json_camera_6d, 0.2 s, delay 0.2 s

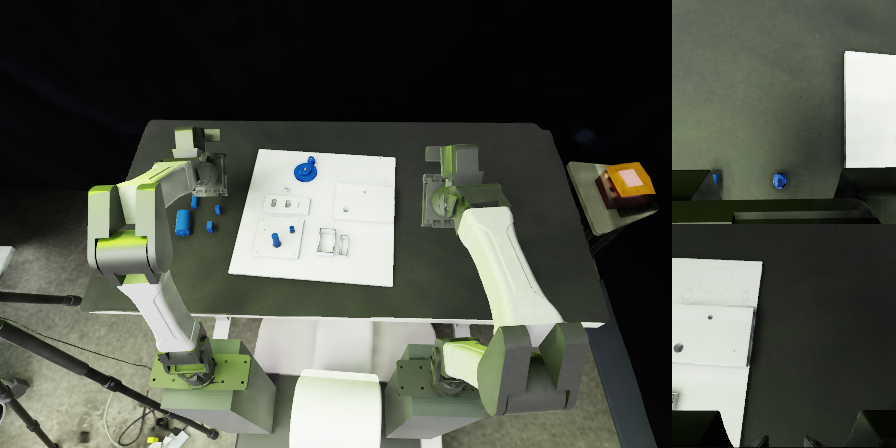R 206 -6 854, 0 -8 100, 100 2 0, 29. L -298 -79 1033, 0 -10 100, 100 -2 0, 28. Camera 878, -1 -52 -85
{"right": {"position": [0.206, -0.006, 0.854], "rotation": [0.021, -0.996, -0.083, 1.000, 0.021, -0.003], "gripper": 0.029}, "left": {"position": [-0.298, -0.079, 1.033], "rotation": [-0.023, -0.995, -0.099, 1.000, -0.022, -0.004], "gripper": 0.028}}

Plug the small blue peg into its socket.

{"right": {"position": [0.253, -0.015, 0.844], "rotation": [0.103, -0.992, -0.071, 0.992, 0.108, -0.067], "gripper": 0.029}, "left": {"position": [-0.298, -0.079, 1.033], "rotation": [-0.023, -0.995, -0.098, 1.000, -0.022, -0.004], "gripper": 0.028}}
